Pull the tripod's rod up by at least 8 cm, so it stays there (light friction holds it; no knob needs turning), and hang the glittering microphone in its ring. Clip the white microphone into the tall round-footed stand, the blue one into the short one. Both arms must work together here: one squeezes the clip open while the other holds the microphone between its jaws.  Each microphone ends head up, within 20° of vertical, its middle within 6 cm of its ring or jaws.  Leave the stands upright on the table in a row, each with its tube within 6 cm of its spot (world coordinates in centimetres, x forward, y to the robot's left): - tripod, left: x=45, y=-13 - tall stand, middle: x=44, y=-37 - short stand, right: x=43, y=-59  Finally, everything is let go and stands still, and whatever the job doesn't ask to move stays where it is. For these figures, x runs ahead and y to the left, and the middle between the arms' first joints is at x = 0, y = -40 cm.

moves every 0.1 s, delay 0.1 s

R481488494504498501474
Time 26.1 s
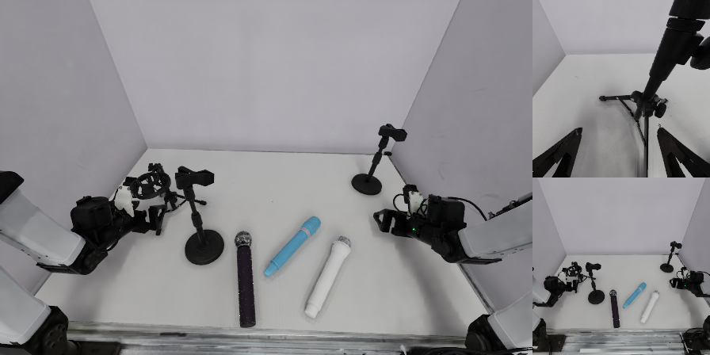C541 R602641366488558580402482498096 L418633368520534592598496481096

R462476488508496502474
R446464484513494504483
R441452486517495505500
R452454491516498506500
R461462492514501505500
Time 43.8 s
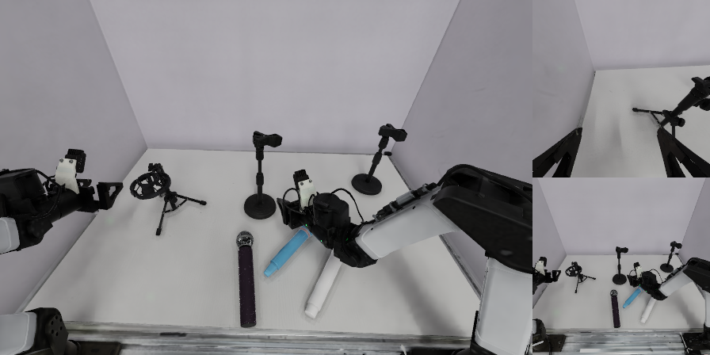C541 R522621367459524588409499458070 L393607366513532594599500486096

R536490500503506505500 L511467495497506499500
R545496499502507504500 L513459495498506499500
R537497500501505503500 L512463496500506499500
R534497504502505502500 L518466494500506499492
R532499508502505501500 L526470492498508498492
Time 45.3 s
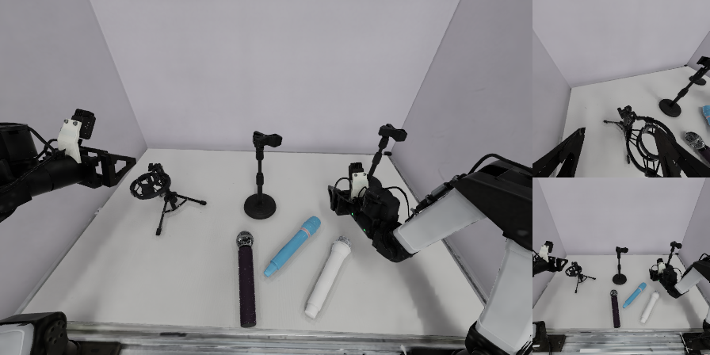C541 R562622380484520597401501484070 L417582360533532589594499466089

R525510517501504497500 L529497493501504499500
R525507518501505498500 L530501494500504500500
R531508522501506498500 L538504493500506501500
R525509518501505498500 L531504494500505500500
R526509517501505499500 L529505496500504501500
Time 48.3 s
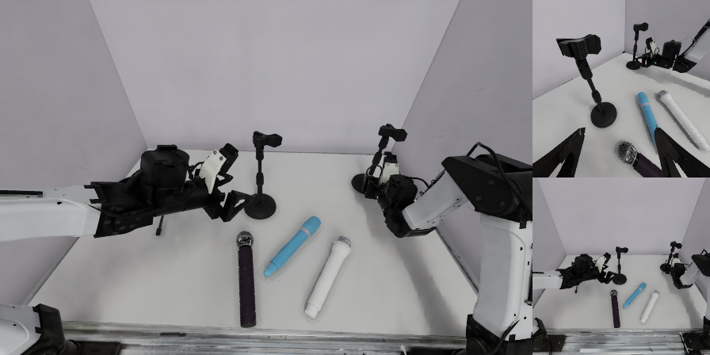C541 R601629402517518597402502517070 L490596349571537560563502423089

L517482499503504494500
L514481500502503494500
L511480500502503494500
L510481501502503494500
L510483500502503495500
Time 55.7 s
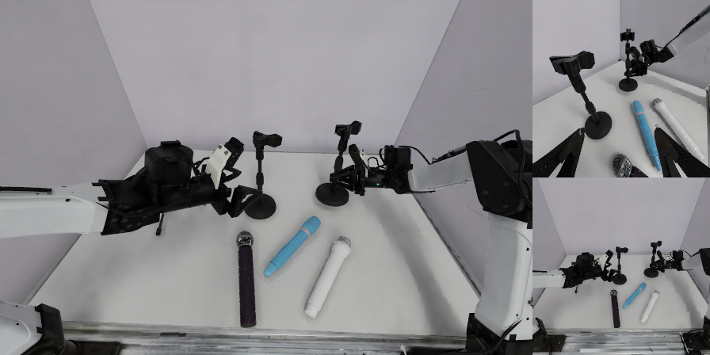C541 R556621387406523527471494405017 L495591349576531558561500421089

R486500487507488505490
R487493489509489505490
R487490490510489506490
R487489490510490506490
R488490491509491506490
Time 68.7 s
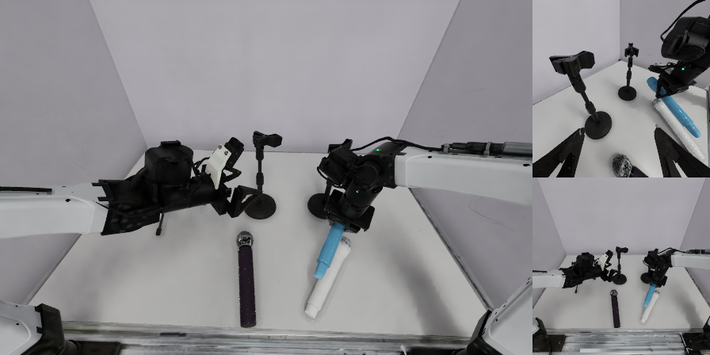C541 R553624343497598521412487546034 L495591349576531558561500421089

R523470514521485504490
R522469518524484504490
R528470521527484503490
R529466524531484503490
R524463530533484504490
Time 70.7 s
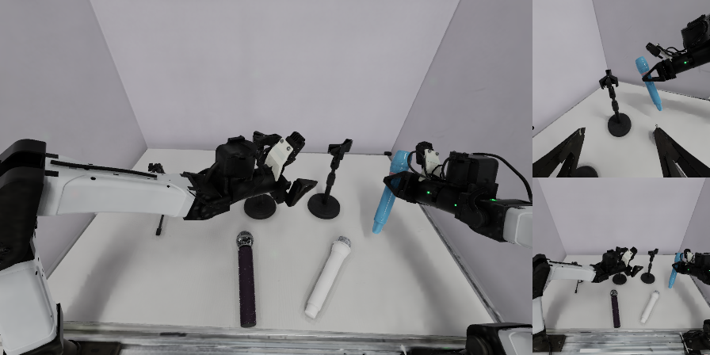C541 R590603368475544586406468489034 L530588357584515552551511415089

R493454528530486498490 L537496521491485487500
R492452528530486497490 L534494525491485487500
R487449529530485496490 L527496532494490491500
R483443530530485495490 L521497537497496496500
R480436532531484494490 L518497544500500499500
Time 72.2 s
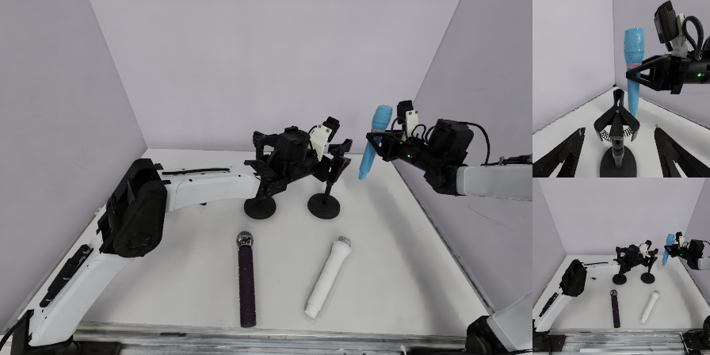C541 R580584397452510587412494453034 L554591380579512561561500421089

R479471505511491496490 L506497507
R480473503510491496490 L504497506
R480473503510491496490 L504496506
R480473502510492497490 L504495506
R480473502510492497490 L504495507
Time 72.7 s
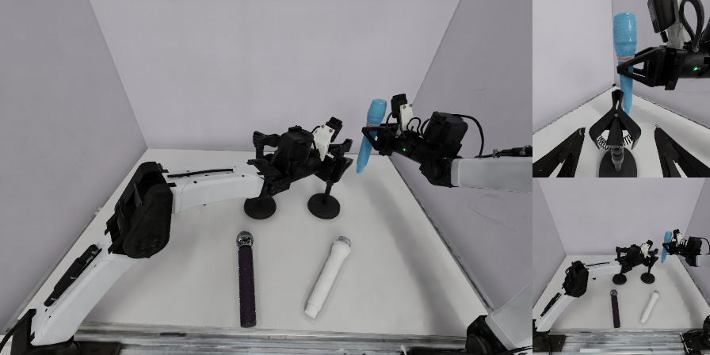C541 R578581400450509586414498450034 L555592381579513560561500421089

R481474501509492497490 L503495506
R484475499509493498490 L502495505
R486476498509493499490 L501495505
R486478496508494499490 L501494505
R486477496508494499490 L501494504
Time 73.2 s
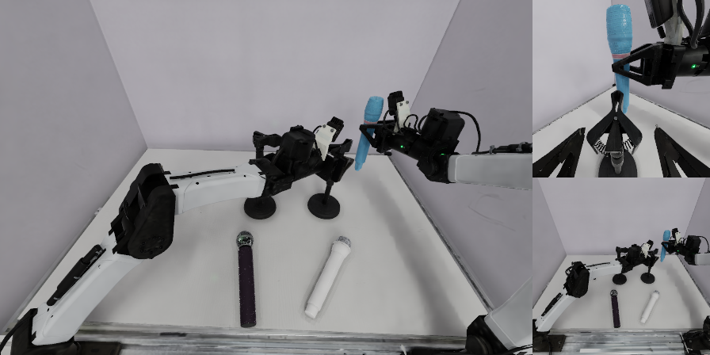C541 R576580402448509585415501448034 L556592382579513560561500421089

R487477496509494499490 L500495504
R488478497508495499490 L500498503
R492482497507496500490
R496486498505498500490
R499491499503499500490
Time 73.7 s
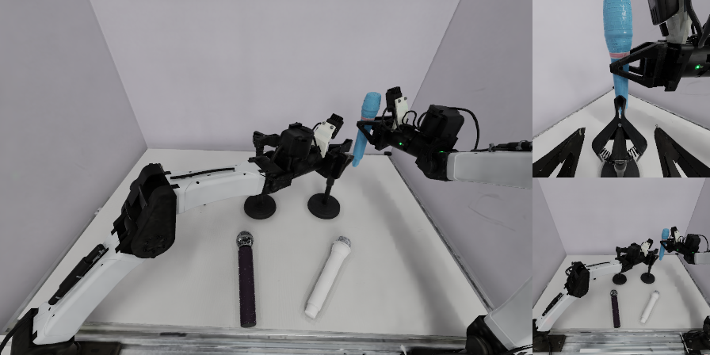C541 R573577401444505583418504444034 L556590383579512560560501420089

R501494500
R501496500
R502498500
hold
hold
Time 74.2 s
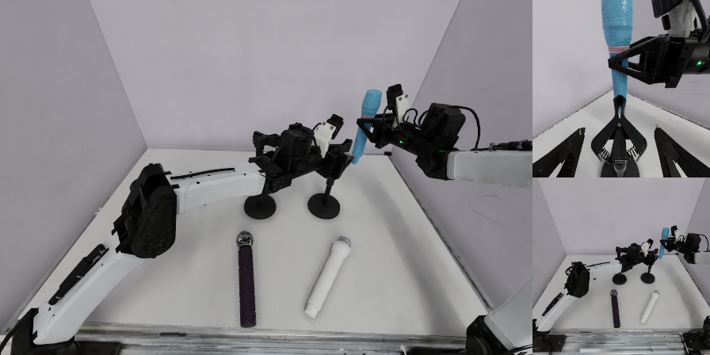C541 R572575401443503582418505443034 L556591383580512559560501420089

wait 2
R499500496501501501490 L500500499500500500464
R496500493503501502490 L500500499500500500464
R496501494503501502490 L498500498500500500460
R496503494 L496500497500499500479
R490503490 L495500496500499500460
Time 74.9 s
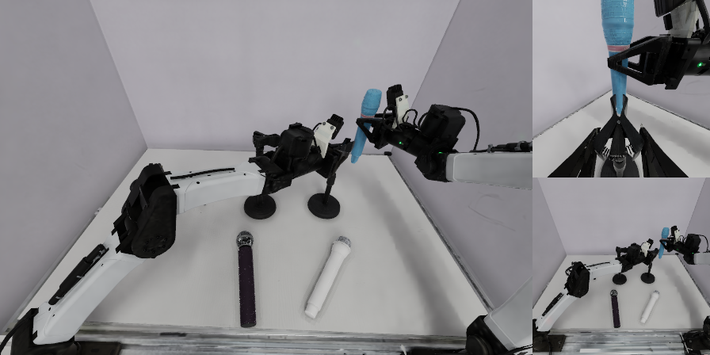C541 R571574400442501582419507442034 L557590383580511559560501420045

R485504486 L494502495499499500462
R481507482 L493502495499499501471
R487505486 L494502495498499502472
R493505490498503501490 L495502496498499502472
R496506492498503501490 L495501496498499502472
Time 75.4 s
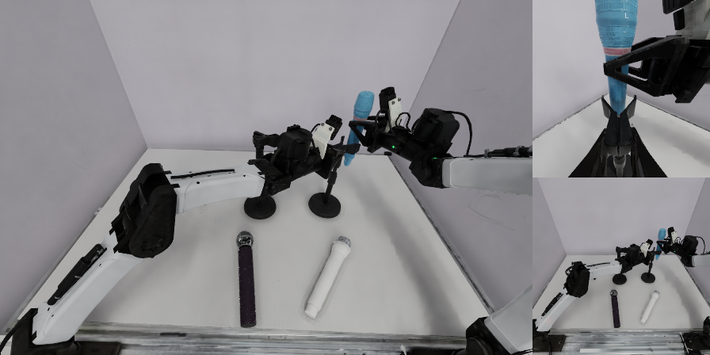C541 R565574396441499581420508441034 L556590383580509560560501420029

R495508492497503501490 L495502496498499502490
R493509491497502501490 L495501496
R494507491498502501490 L495501497498499502490
R495508492498503501490 L496501498
R495508492498503501490 L497500499
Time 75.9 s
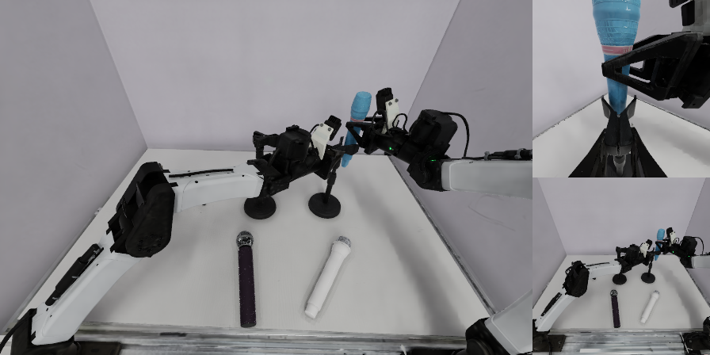C541 R562574393441499581419507441034 L555591382580510559560501420029

R496507493498503501490
R498506495498502501490
R501506496498502501490
R502507497498502501490
R502507497498502501490
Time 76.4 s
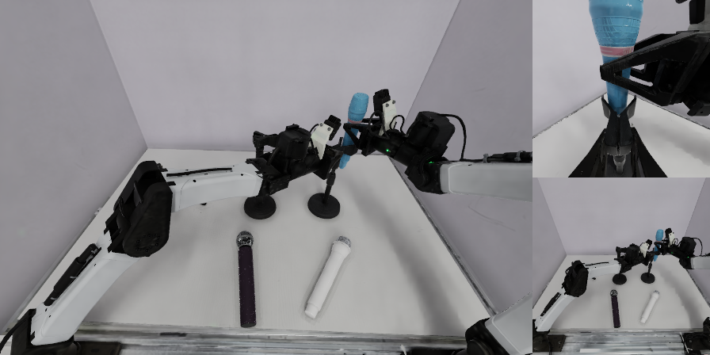C541 R560574392441499581419507441034 L555591382580511559560501420029

R502507497498502501490
R502507497498502501490
R502505498
R501502499
hold
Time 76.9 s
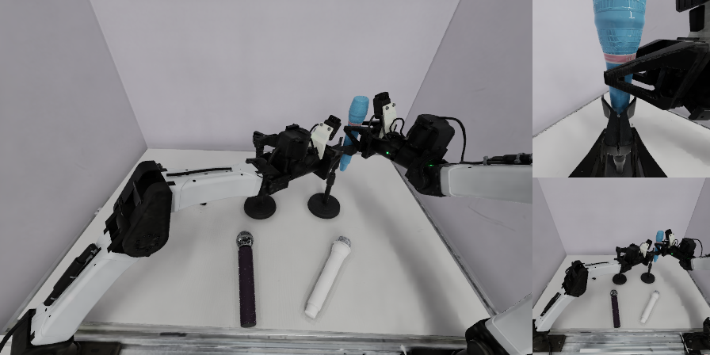C541 R561576391443500582418506443034 L555591382580511559560501420029

hold
hold
hold
hold
L500500501500500500540
L500500500500500500540
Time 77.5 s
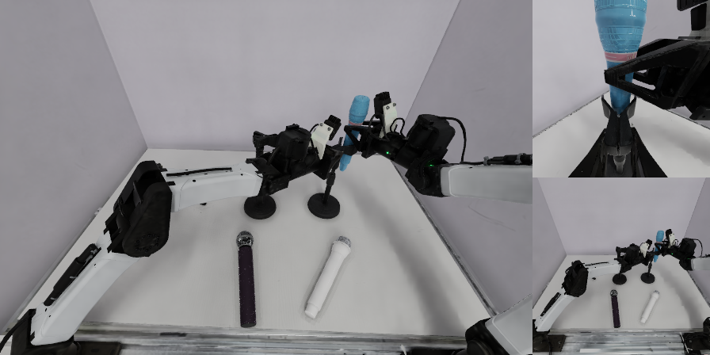C541 R561575391443500582418506443034 L555591382579512560560501420030

L500500500500500500536
L502495499
L503490499502502497500
L503489499502502496500
L503490499502502496500
L503490499502501496500
L503491499502501497500
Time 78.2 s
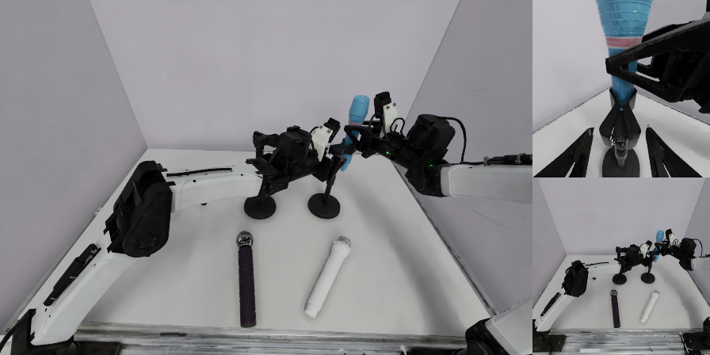C541 R561575391443500582418506443034 L554593382578515561561501421067

L502493499502501498500
L501495500
L501496500
L501497499
L501498499
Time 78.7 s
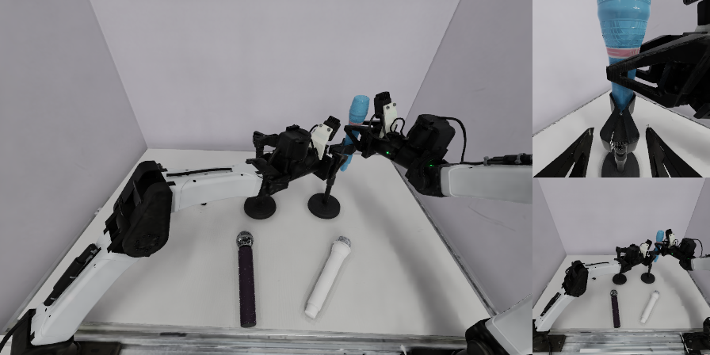C541 R561575391443500582418506443034 L554591382579512561561500421067

hold
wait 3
R500501500500500499525
R500501500500500499525
R500501500500500499524
hold
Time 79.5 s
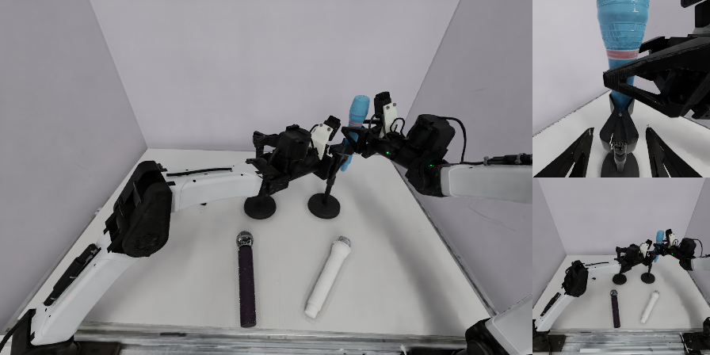C541 R561575391443500582418506443057 L554591382579512560561500420067

hold
hold
hold
R506501491 L491500494
R512501482 L483498487
R520502471499501500523 L472496478500500500509
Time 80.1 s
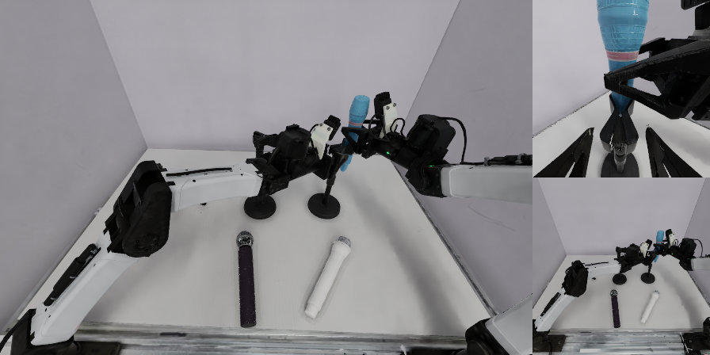C541 R561576390443500582418506443057 L554591381579512560561500420067

R525502465499501500523 L465487473501500499509
R525502473498501500515 L469480478502499497505
R519510476493503501493 L473470480502498497500
R511519479488504501493 L477469481501496499500
R508529476483506501494 L476474478499494502500
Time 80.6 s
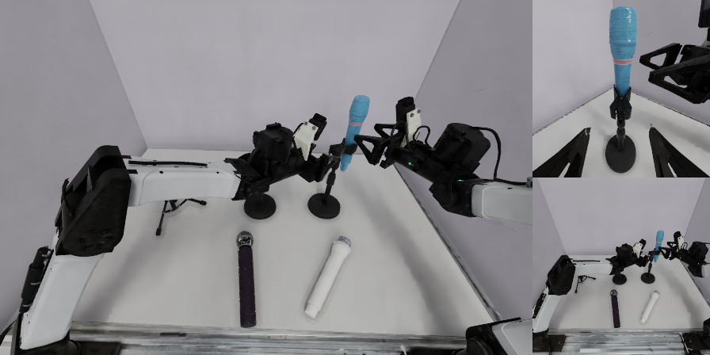C541 R567573378444499583418507444076 L543585374579511560561500420076

R508527483484506501500 L481485481498494504500
R507527484483508502500 L476490483496495506500
R505531484481509502500 L470497487495496507500
R505536480478511502500 L463502489493496509500
R506530485482509501500 L470505491494496508500
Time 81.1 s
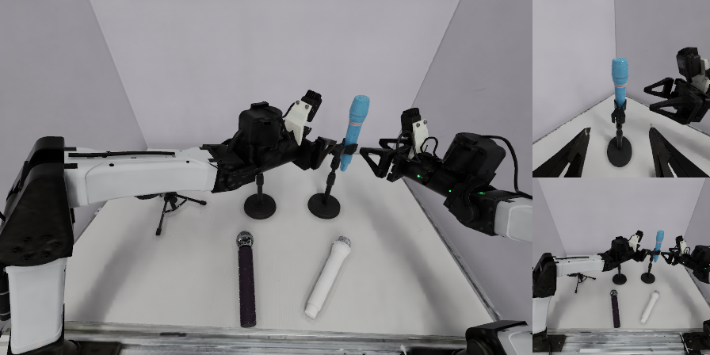C541 R568578368448510585415499448073 L536569366578508562562501422076

R507529486482511501500 L466505495495499507500
R508531486481512501500 L461511501495501507500
R506535482479512502500 L453518504494502509500
R506530485482511501500 L462517505495503508500
R507529486483512501500 L463515502496506507500
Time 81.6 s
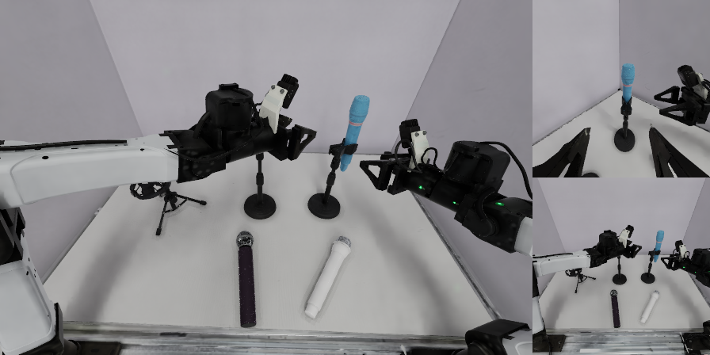C541 R568583361455523586411491455073 L522562365577511563563501422076

R507529485482514501500 L464517501496509507500
R506529482481515501500 L458523502495511508500
R507525486484513501500 L466523503495509507500
R508523487484515501500 L467523502495511506500
R508521487484516501500 L468526501495514506500
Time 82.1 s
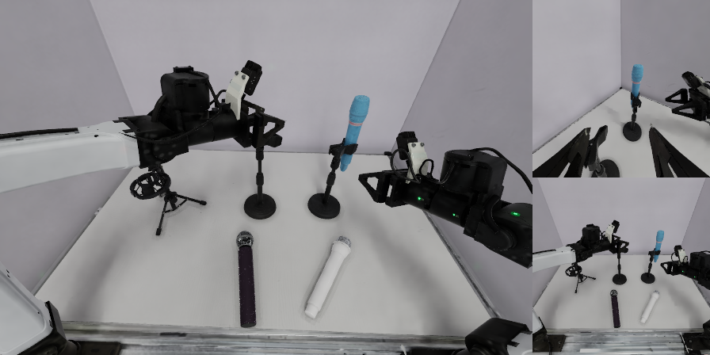C541 R567589353463536585407484466073 L507558368581511557558502418076

R506519483484517501500 L462530502494516506500
R507511488488515501500 L467529504494513506500
R508507488488517502500 L473535504495516505500
R507508486487519502500 L479542505495521504500
R505508484487519501500 L481547507494522504500
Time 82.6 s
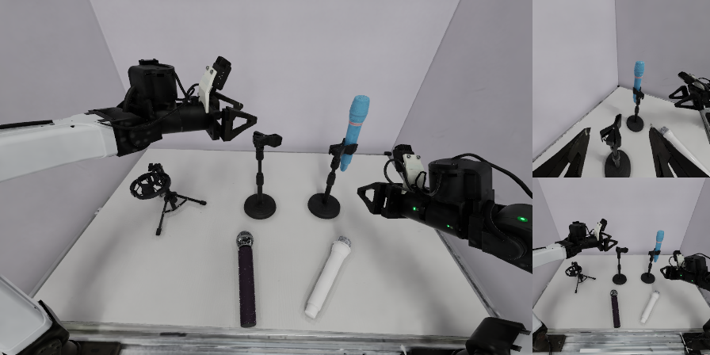C541 R566595347472549582404479480073 L493559372588512546546503411076

R506509484487520501500 L489557516494521504500
R509512485486521500500 L503565517493521504500
R509513484486522499500 L513564516495522502500
R509511489489518499500 L511546512497518501500
R508511485487521499500 L505526506499512499500
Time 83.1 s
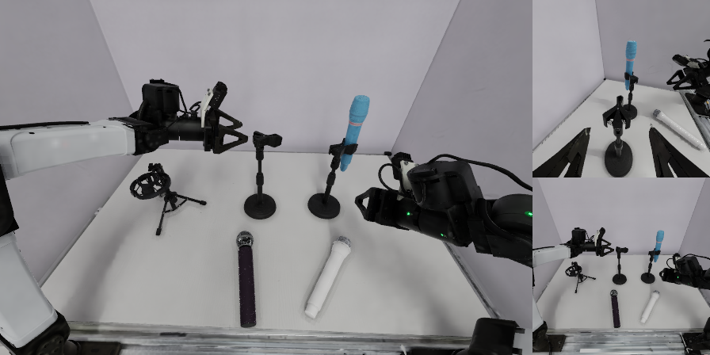C541 R564597339482561578403475497073 L491576379595517525526499403076

R507512480485524499500 L500511501500507499500
R503514475482526498500 L500505499500504499500
R504517473481527498500 L500508501
R508522474479529497500 L499510502
R509524474478528497500 L499511502
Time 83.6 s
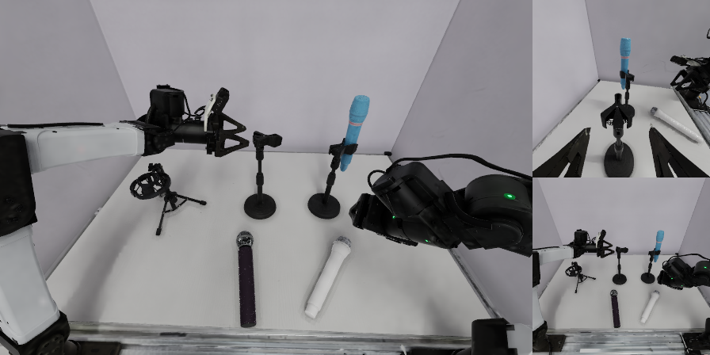C541 R560600331495575566405475521073 L492577379597515518518500402076

R506527477477526497500 L499511502
R502531478476523498500 L499511503
R497538483473518499500 L499510503
R493543488472514500500 L499507502
R492546497472509501500 L499503500
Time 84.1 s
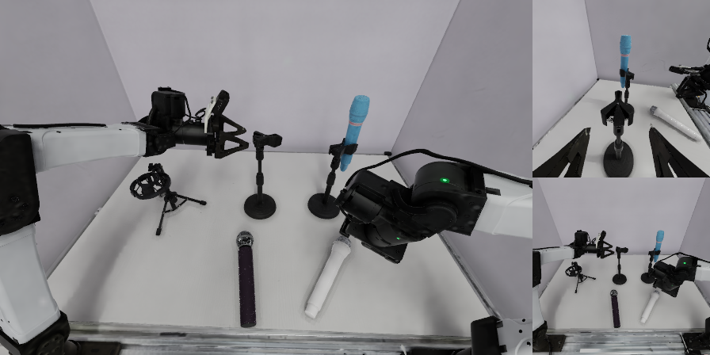C541 R557610325507590544413484547073 L491579380597516517518499402076

R492543504474506501500
R490537507478503503500
R490523505486501503500
R491519504488499503500
R493517504490499501500
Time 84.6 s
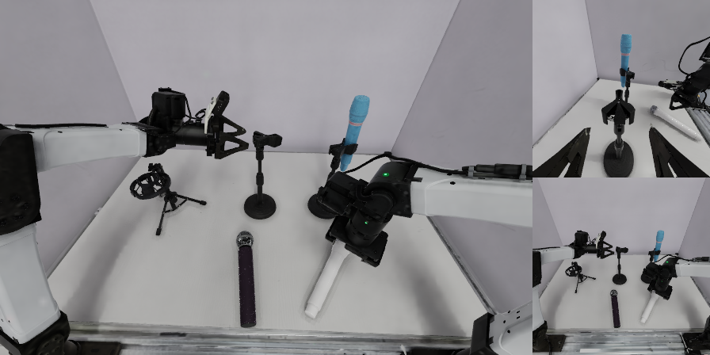C541 R554624326507598519417495556073 L491580380597516517518499402076

R496519507489500500500
R498519507490500499500
R499515505491500499500
R499512504492500499500
R499511504493500499500
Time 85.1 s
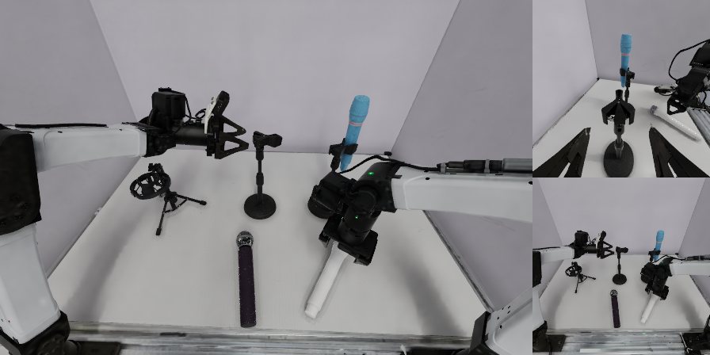C541 R551630327503599510416497554073 L491580380597516517518499402076

R501512504493501499500
R502513504493501498500
R503511503494501498500
R503508503495501498500
R504506502496501498500
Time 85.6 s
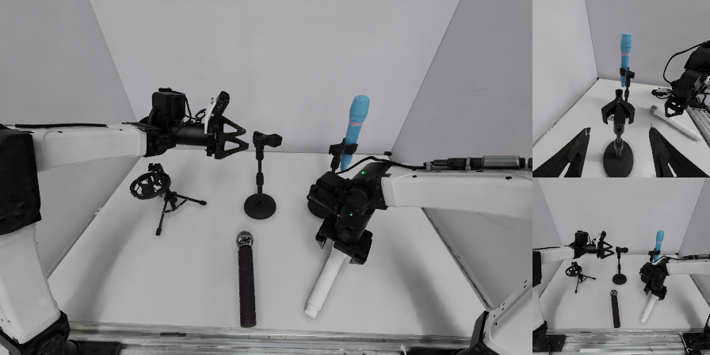C541 R550633328501600505416498553073 L491580380597516517518498402076

R505505502496502497500
R506505501497502497500
R506505501497502496500
R507504500497502496500
R505503499497501497500
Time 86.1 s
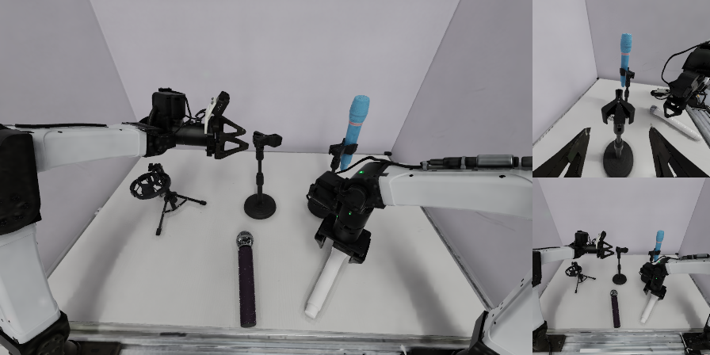C541 R549634329501600504416499554073 L491580380597516517518498402076

R505501498498501498500
R504500497
R503500497
R501500498
hold
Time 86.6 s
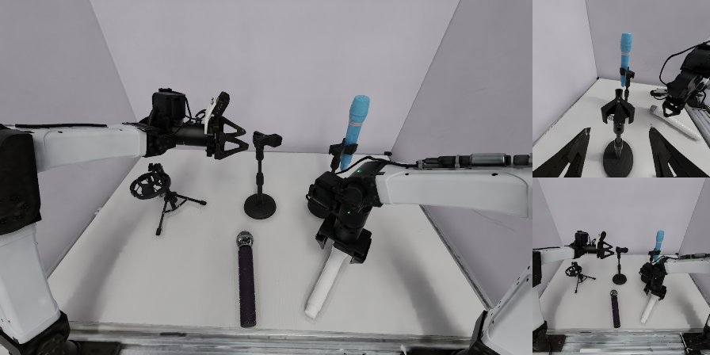C541 R551634329503600501416502555073 L491580380597516517518498402076

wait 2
R500511500
R500522501
R500533501
R499541502
R498537503
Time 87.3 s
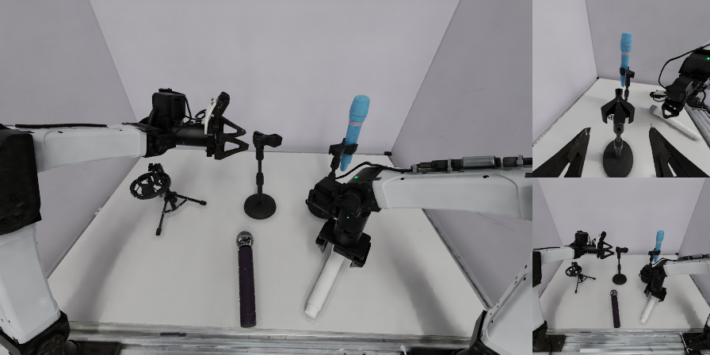C541 R551639328504600500416503555073 L491580380597516517518498402076

R496529505
R496519506503500502500
R496514506502500502500
R498512504
R500511502
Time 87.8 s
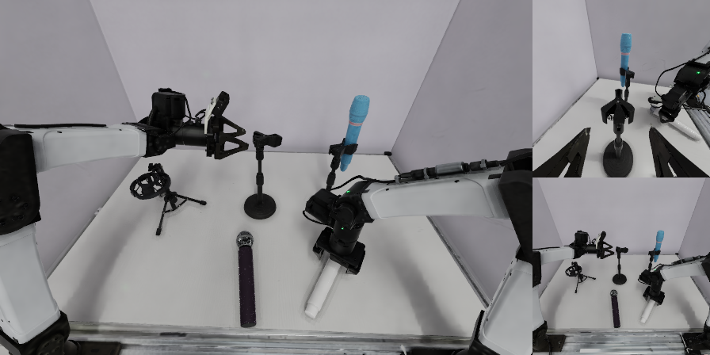C541 R551647329504600501416503555073 L491580380597516517518498402076

R501509501501500500460
R501507500500500500460
R501507500500500500460
R502506500500500500466
R501506500500500500467
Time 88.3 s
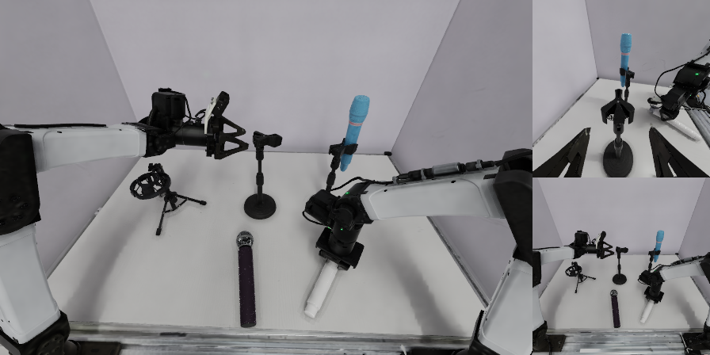C541 R550648329503600501416502555034 L491580380597516517518498402076

R501506500500500500467
R502506499
R502491499
R501476498
R501467499
R499453502502497503490
R496442508504494507490
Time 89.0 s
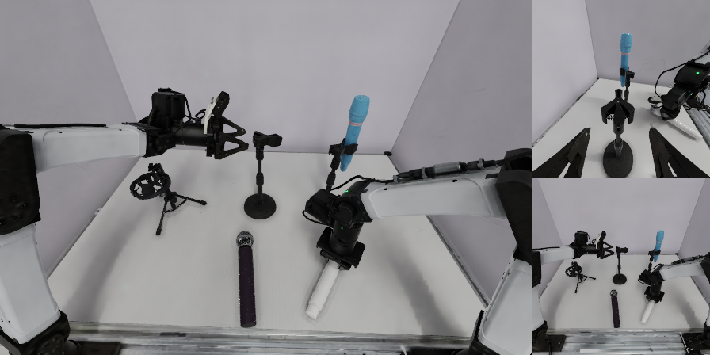C541 R551646328505600500416504555034 L491580380597516517518498402076

R496442509505492508490
R495445513506488511490
R495451515507484514490
R494454516509480516490
R491453519512479518490
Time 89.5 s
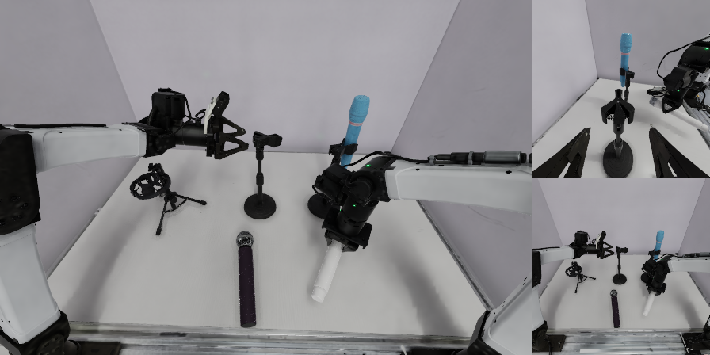C541 R550631333494600505412492546034 L491580380597516517518498402076

R487452517518479518490
R484453515522480518490
R484456512526483517490
R486461509527486516490
R487464508529489514490
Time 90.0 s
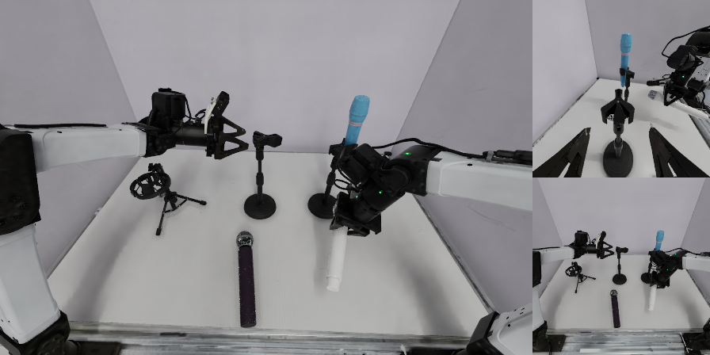C541 R549619337475595520408471525034 L491580380597516517518498402076

R485464509531491514490
R484463509533493514490
R483461509534494513490
R483460509535495513490
R484458510536497513490
